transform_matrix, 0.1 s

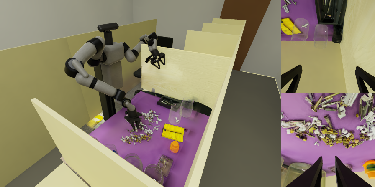R 423 -277 82, 35 -19 -92, 49 87 0, 20. L 360 172 343, 57 3 -82, -2 100 3, 89. Camera 785 -761 769, -46 69 -56, 83 56 0
right matrix: -0.801 0.486 0.348 0.423 0.448 0.874 -0.189 -0.277 -0.396 0.005 -0.918 0.082; gripper: 0.020
left matrix: -0.820 -0.015 0.572 0.360 0.002 1.000 0.030 0.172 -0.572 0.026 -0.820 0.343; gripper: 0.089

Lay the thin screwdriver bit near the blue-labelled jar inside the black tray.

right matrix: -0.779 0.531 0.335 0.412 0.467 0.847 -0.255 -0.351 -0.419 -0.042 -0.907 0.078
